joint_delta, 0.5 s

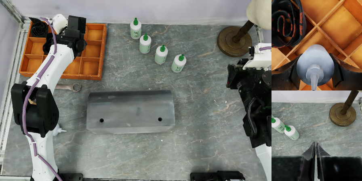R joints -1 65 54 -10 1 0, 378 -310 263, 93 -1 -36, -1 -100 1, 0. L joints -10 136 112 -36 -34 -43, 564 284 59, 52 47 -71, 67 -74 -1, 51. Camera 116 2 866, 29 0 -96, -1 -100 0

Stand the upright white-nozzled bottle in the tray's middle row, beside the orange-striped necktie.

L500497497502497500511
